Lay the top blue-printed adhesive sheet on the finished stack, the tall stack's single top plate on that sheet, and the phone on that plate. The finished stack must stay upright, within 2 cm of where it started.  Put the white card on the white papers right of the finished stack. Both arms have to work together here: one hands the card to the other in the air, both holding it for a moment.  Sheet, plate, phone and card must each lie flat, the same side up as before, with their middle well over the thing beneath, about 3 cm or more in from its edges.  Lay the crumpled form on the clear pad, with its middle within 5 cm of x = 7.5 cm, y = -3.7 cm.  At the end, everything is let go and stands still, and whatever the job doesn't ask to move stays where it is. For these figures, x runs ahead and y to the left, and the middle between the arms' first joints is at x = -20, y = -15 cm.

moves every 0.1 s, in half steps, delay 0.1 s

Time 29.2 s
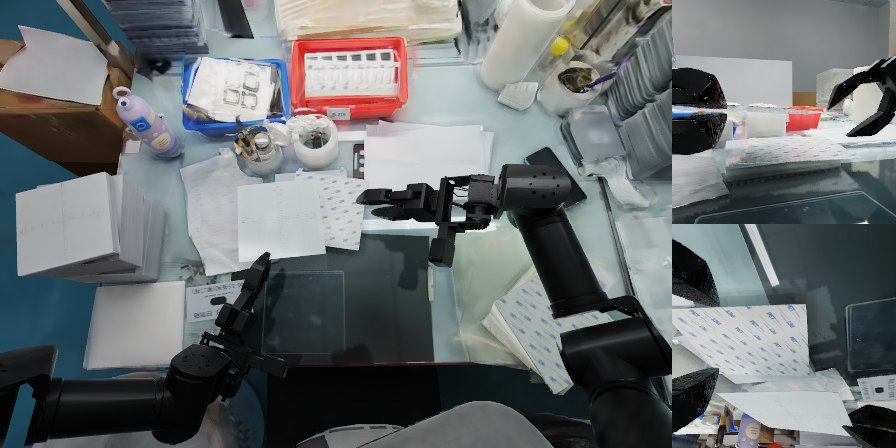C572 R513699319422560517441420512065e592638243 L462689291536507593497600494003e391618222

R502492500498500494523 L504504500
R502494498498500494509 L504504500500502500499
R500492500 L502504498
R502494500498500496500 L504502498
R502496498498500494500 L504502498
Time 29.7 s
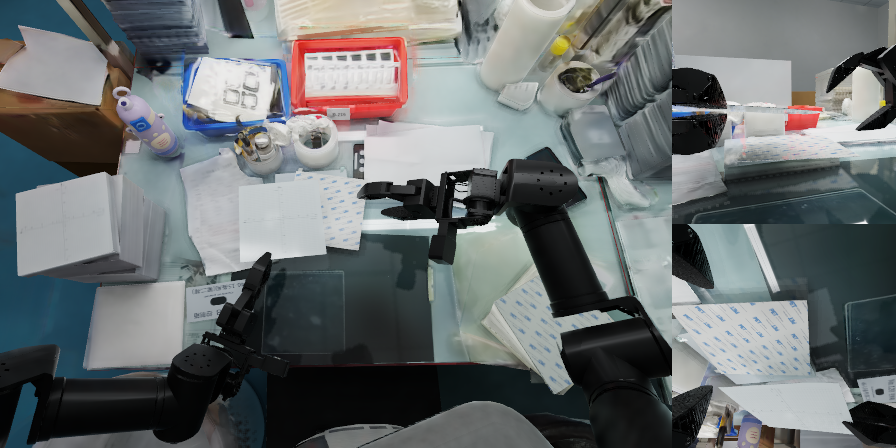C572 R514696319425564516437423513092e592639243 L463690291537507593497600494003e392619222

R500490500498500496500 L504504498
R500490500498500496500 L504504498
R502494502498500494500 L504504498
R500490502 L504502500
R502490502500500496500 L502504500
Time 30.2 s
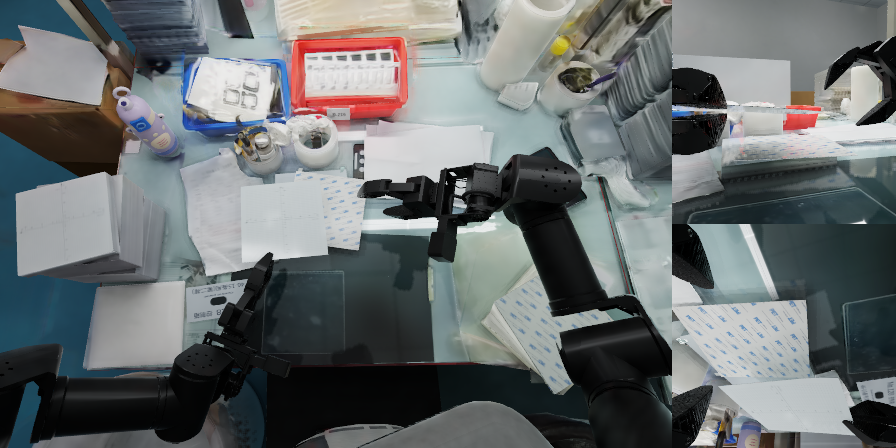C572 R514694319427567515434426514092e592638243 L464690291537507593497600494003e392619223

R502492502500500494500 L502504500
R502494500 L502504498
hold
hold
R502504500
